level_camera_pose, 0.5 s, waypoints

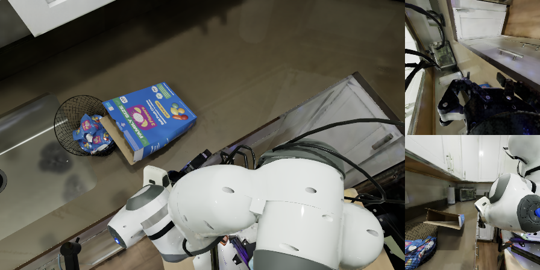R 0 992 299, 58 45 68, -44 88 -20, 78. Camera 1068, 0 94 35, 100 0 0
R500748325558545568456588480078

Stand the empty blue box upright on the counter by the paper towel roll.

R475743319507521598463591483078
